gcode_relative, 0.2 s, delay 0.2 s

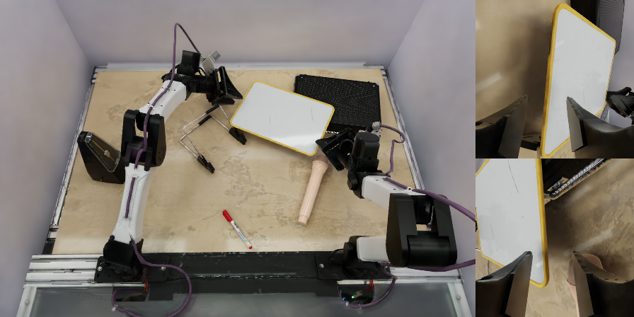R 348 -263 79, 84 14 -52, -34 -62 -71, 46. L 549 19 78, 29 -82 -49, -18 -55 82, 46. Camera -172 12 959, 48 0 -88, -1 -100 0

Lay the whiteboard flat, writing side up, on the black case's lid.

T1 G91 G1 X0.4 Y0.0 Z-0.4 A0.4 B-0.1 C0.2 S46.4
T2 G91 G1 X-1.7 Y-0.7 Z-5.7 A-0.9 B0.5 C-0.2 S46.4
